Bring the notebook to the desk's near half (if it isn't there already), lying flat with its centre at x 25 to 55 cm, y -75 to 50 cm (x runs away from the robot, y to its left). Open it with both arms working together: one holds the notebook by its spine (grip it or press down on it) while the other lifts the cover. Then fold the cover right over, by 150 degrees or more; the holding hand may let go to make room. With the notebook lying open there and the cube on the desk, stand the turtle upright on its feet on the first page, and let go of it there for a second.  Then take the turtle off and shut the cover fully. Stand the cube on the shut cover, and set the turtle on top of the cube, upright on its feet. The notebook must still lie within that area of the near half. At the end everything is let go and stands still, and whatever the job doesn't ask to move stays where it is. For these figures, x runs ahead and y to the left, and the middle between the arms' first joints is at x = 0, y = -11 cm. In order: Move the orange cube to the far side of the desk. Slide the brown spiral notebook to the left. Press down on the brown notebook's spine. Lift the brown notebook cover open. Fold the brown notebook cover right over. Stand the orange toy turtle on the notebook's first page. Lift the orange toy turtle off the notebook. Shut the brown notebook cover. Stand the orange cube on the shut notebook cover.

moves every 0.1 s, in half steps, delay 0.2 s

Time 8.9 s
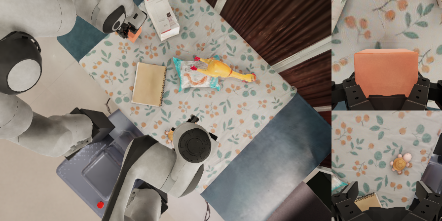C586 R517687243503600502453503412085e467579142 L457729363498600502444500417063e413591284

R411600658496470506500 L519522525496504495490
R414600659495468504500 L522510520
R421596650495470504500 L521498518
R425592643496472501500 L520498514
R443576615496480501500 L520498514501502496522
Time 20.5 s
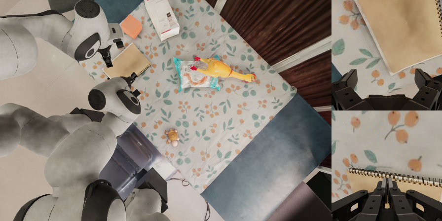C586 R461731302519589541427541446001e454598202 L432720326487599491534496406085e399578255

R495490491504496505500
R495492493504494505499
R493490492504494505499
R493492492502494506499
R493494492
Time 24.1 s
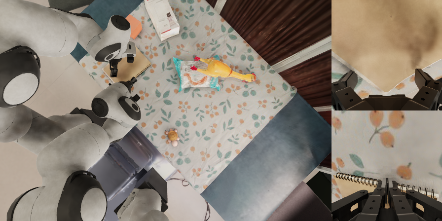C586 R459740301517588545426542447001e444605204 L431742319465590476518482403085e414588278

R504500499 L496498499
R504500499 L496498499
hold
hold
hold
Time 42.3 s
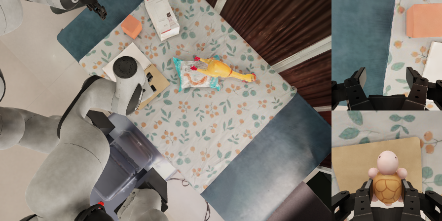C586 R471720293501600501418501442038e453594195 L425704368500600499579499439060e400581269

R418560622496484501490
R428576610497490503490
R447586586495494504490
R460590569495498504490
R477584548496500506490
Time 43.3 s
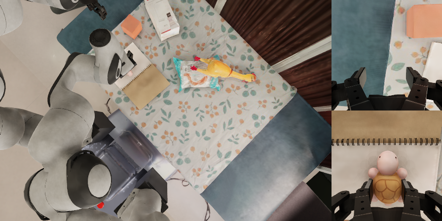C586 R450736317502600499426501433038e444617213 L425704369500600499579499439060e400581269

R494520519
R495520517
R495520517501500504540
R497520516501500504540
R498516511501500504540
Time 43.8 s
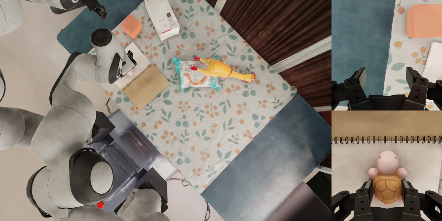C586 R450738318502600499426501433038e444618214 L425704369500600499579499439060e400581269

R497510510501500504539
R498502505501500502530
R498498501503498501521
R497496499500498500512
R499496496
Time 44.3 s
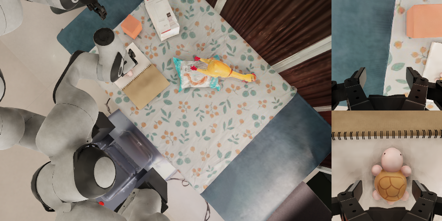C586 R450740320500600499425500434078e445621216 L425704369500600499579499439060e400581269

R501496496
R500498494
R500498494
R500498494
R500498494
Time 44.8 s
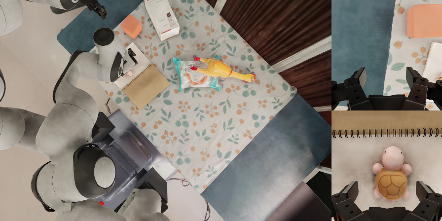C586 R450740321500600500425500433085e445621216 L425704369500600499579499439060e400581269

R500498494
R500498494
R500498494
R501498496
R502498495
R502498495
R502498495
R503496497
R501496497
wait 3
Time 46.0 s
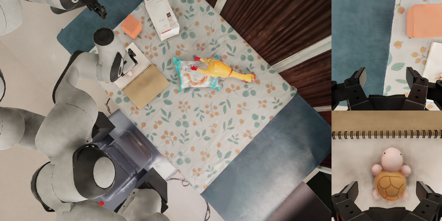C586 R450740320500600499426500433085e445621216 L425704369500600499579499439060e400581269

hold
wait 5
R499502496500500500479
R499502492500500500479
R499502492502500499460
R500500494503500501460
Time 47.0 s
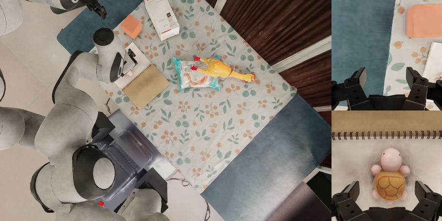C586 R450740320500600499426500433077e445620216 L425704369500600499579499439060e400581269

R499500498503500501460
R501498504503500501460
R502500506504500501460
R502502506504500499462
R500502506504498499462
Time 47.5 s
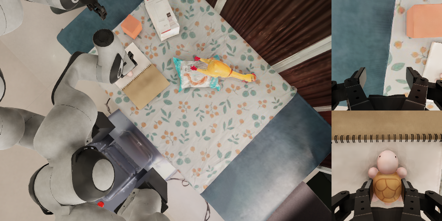C586 R450740318500600498425499433038e445619215 L425704369500600499579499439060e400581269

R500502506502498499462
R499502504
R499502504
R499502504
hold
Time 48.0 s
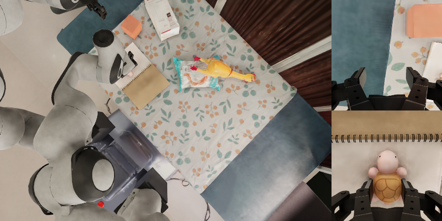C586 R450740318500600499426499433038e445619215 L425704369500600499579499439060e400581269

R501484502
R500466500
R514432491
R526400478
R561382445
R590376411
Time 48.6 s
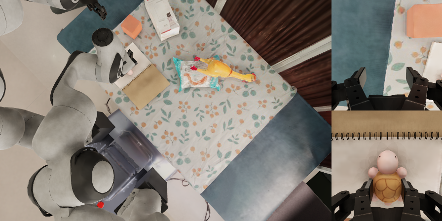C586 R450736320500600501426501433038e445617214 L425704369500600499579499439060e400581269

R618398383494500500490 L512504485503500501500
R630420363492500503490 L522506473503500503500
R635450353492500503490e592388411 L548512437506502506500
R635470353e597402413 L571514405510504509500
R634480356 L593516372513506512500
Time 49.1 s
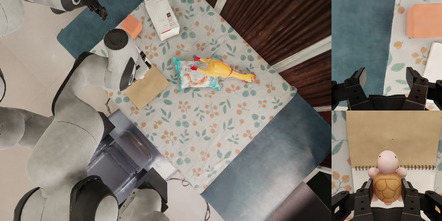C586 R469718308501600501425502434038e452601203 L426705368499600500579501438060e401581269

R634482362 L603514352516508516500
R635480366 L603512341518508515500
R635480370 L601512340518506515500
R634480375 L595512342520506514500
R633480377 L591514348520506514500
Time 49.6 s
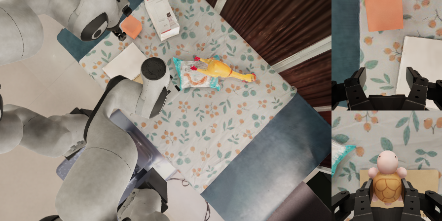C586 R497716284502600499425501434038e467588191 L445711346489599508575513435060e403579261

R632480380 L590516352518506515500
R631480382503498503490 L592518356518506515500
R631480384504498505490 L590518358517504517500
R632480386504498505490 L589518361518504521500
R626480394505498502490 L590522365516504522500
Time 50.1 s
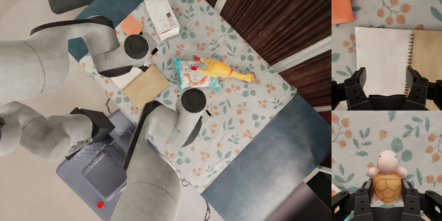C586 R524714261502600498425500434038e482581178 L466715317482596520569527433060e407578253

R619482403 L596524369517504524500
R589484429e536496445 L588538389515502520500
R567486449e521498463 L577550405514500521500
R540488475 L543576442508498516500
R522490490 L514594474505496513500
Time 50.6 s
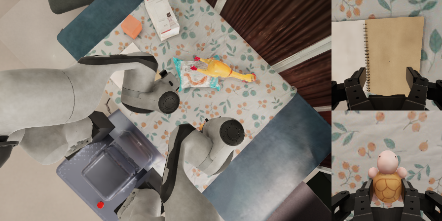C586 R546713242499600500425499434038e493579166 L483720290475591532561541433060e416581252

R513492500 L496590499501494510500
R509494501 L488576515501494508500
R512494498 L495558517499494504500
R516494497 L503542516
R516494497 L508526512
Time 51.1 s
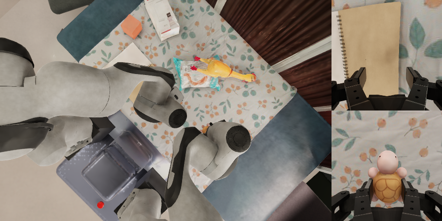C586 R548712240499600501425499433038e494579164 L485734284469589534559546433060e428587261

R512494498 L510512509
R506494500 L511504507
R501496504 L511500507
R499496504 L509500507
R499498504 L507500508
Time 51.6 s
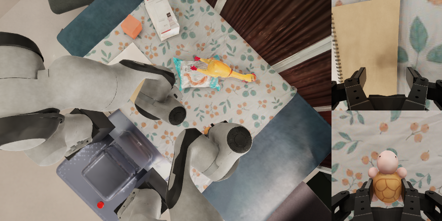C586 R550712240500600500426500433038e494579164 L484738284469589533560545434060e431589264

L505502507
L502502506
hold
hold
hold
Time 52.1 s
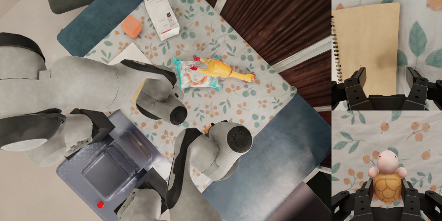C586 R550711240501600501426501433038e494579164 L485738285469589533560545434060e432590264

hold
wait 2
L494498506
L489498510
L484498516
L479498520
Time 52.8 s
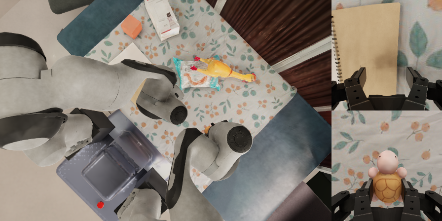C586 R550711240501600501425501433038e494579164 L485739286469589533560546434060e432590264

L477494519
L474488517
L476478515501502502500
L473470514503502503500
L471460514504504505500
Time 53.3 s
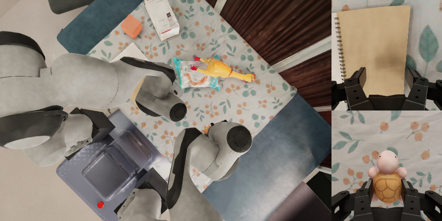C586 R550711240500600500426501433038e494579164 L484739289468588534561547436060e432590265

L471454514506504506500
L465444516508504510500
L464438517508504510500
L459434516505504509500
L457434515
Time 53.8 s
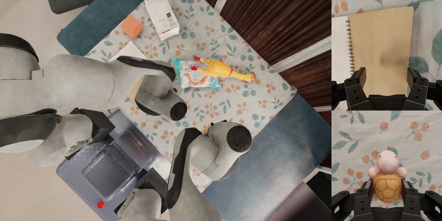C586 R550711240500600500426500433038e494579164 L482734293465586538559552438060e429588263

L449434518494502502500
L445434524490500497500
L437434533484500491490
L434436536477500483490
L433442538470502474483
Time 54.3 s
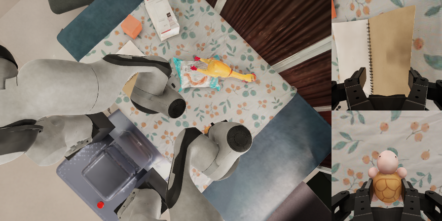C586 R550711240501600500425500433038e494579164 L478724298463584540557554439059e422583258

L430446541468502469490
L429454544467504465492
L430460543465504461500
L435474540462504458505
L441484538461504456505
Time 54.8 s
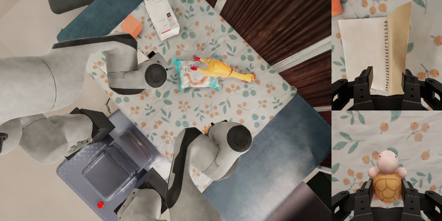C586 R550711240501600500425500433038e494579164 L469715307474594523564535431040e408578251

L441504542461504454514
L439520549463504454510
L438542558469502460512
L437560562477502466505
L447578561487502475500
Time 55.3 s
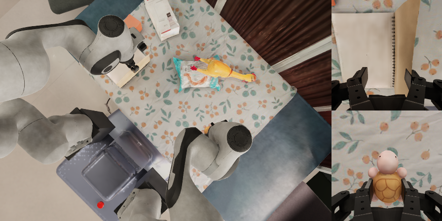C586 R550711240500600500425500433038e494579164 L457714317498600496569498427055e400577250

L455588560492502482500
L465590557499502490500
L472588554502502493500
L479578548
L481570543
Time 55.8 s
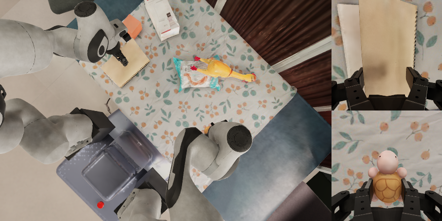C586 R550711240500600500425500433038e494579164 L447727325510598485567482428060e405580262

L479550543
L476532547505500496500
L477500544505500496525
L478476541507500495525
L481442532505500496523
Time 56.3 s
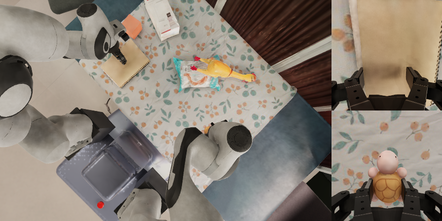C586 R550711240500600500425500433038e494579164 L443737330510598484567481428061e412584272

L484418520503502497515
L489410510502500495506
L491410503
L492436496
L491460493
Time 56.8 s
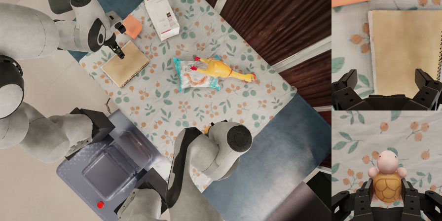C586 R550711240500600500425500433038e494579164 L441729336510598486566483427085e408583269

L490480489
L487490488
L487494488
L488492489
L488492491
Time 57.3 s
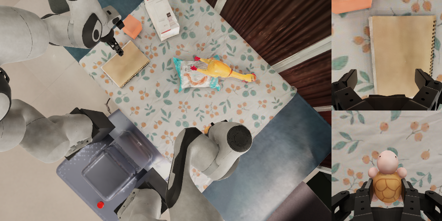C586 R550711240500600500425500433038e494579164 L441724336511598486566482427085e404580265

L492490494
L497492497
L499496498
hold
hold
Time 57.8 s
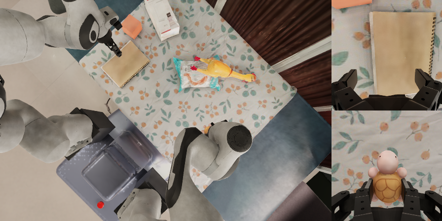C586 R550711240500600500425500433038e494579164 L440722335512598486567482428085e403580264

L503504501
L503504503
L503504503
L501504504
L501504504
L499504504
L499504504
R488498508 L505494515
R477498519 L512484528
R449498541 L529466560
R426498560 L545454586
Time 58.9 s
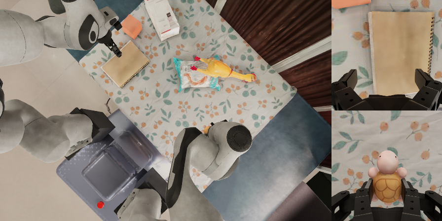C586 R549711240500600500426500433038e494579164 L440722335512598487566482427085e403580263

R406496575 L561456621504486511500
R398496584 L574466646511474519500
R398498584 L577482647512470521500
R402500583496506499490 L578496638512470521500
R406500582495506498490 L561506608506476517500
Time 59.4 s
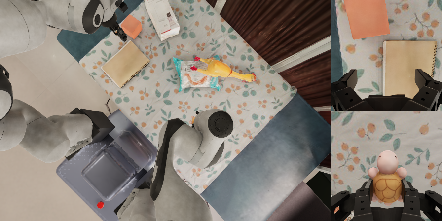C586 R534711252499600502427501431038e491579167 L448713352509599494572489431085e406582267

R410500582495506498490 L544508582503482514500
R413500579497506497490 L525506553501488510500
R417500578497506497490 L511500532498492507500
R436502560497506497490 L504496518498496505500
R455502547497508497490 L501494510
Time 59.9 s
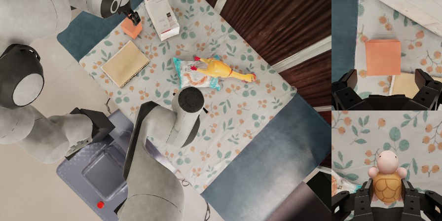C586 R515710268498600501428500431038e484580175 L457714368502600500580498441085e415587277

R479502526497508497490 L501492508
R496502514497508497490 L502494506
R504500505497508499490 L504494505
R503498501497506499490 L503498503
R503498501497506499490
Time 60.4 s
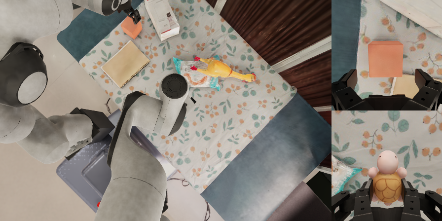C586 R507710275500600501428500431038e479582181 L457714370501600499581499442085e416588277

R503498501497506499490
R504498501
hold
hold
hold
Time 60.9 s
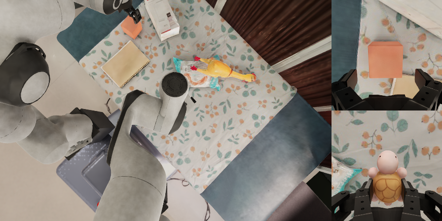C586 R507710275500600500426500433038e478582181 L457714370500600499581499442085e417588278

hold
hold
L500512500
L500526500
L500554500
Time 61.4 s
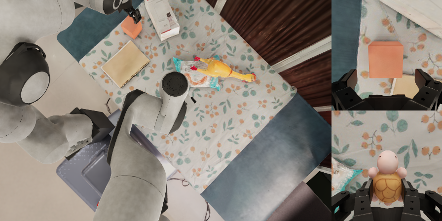C586 R507710275500600500426500433038e478582182 L457714370500600499581499442085e417589278

L500576500
L503584503
L508586504
L510580503504500494500
L510574505504502492500
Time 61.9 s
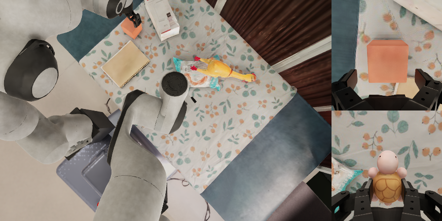C586 R507710275500600499426500433038e478582182 L456722369497600498581501442085e420592281

L508562506504502492500
L508554506504502492500
L507536508504500492500
L510520509503500490500
L510510509503502490460
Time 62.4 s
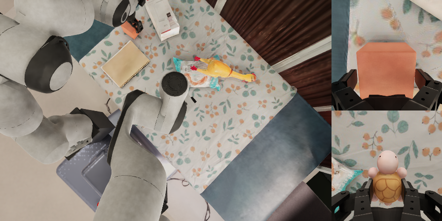C586 R507710275500600499426500433038e478582182 L456734369496600498581502442085e424596286

L510504511503502490460
L510504509504502492460
L509504507504502492460
L506506506504500492460
L503506503502500495460
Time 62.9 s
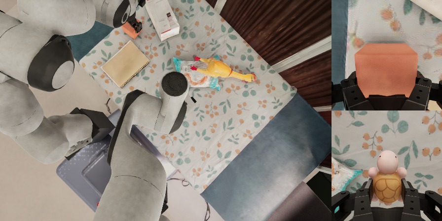C586 R507710275500600499426500433038e478582182 L457736369498600498581501442064e425597287

L499508498501500497460
L498508494500500500460
L498506494
L498504494
L498504494
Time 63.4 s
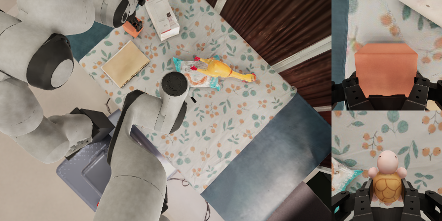C586 R507710275500600499426500433038e478582182 L458736371500600499581499442062e424597287

L498504494
L498504494
L498504494
L498504494
L498504494
L498504494
L498504494
L498504494
L498504494
L498504494
L498504494
L498504494
L498504494
L498504494
L497488491
L496474489
L494444470498502501490
L489418451
L480414405498510501490
L470416364499518503490
L458430332499522503490
L453442317501524502490
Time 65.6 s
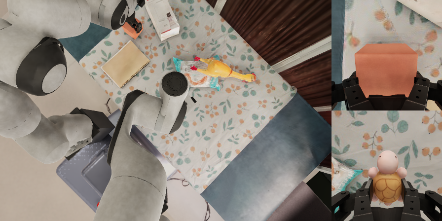C586 R507710275500600499426500433038e478582181 L458731365501600500580499440062e421593283

L454458332503522501490
L458468349503518501490
L465486377502510499490
L470502396
L479510421
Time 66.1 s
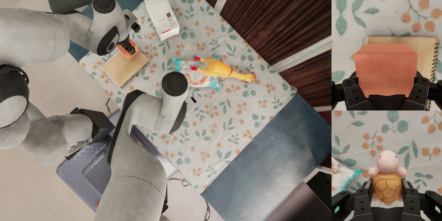C586 R507710275500600499426500433038e478582181 L452727337500600498570499429062e411583267

L485514438
L493512462
L499508479
L503508490
L505510496
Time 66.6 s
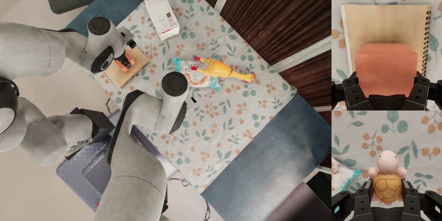C586 R507710275500600499426500433038e478582181 L448731324500600498569498427062e409581263

L506508498
L506504498
L506502498
L506500498
L506500498501496502523
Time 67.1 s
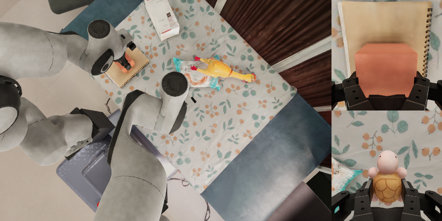C586 R507710275500600499426500433038e478582181 L448733324501600499569499427062e409581264

L506500498501498502523
L506500498501498502523
L502500499501500502517
L499496504500500500509
L498496507
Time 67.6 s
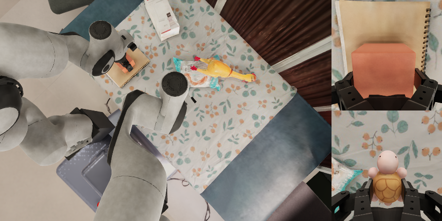C586 R507710275500600499426500433038e478582181 L449734323500600499570499428080e410581264

L496494508
L498494507
L500494506
L499496504
hold
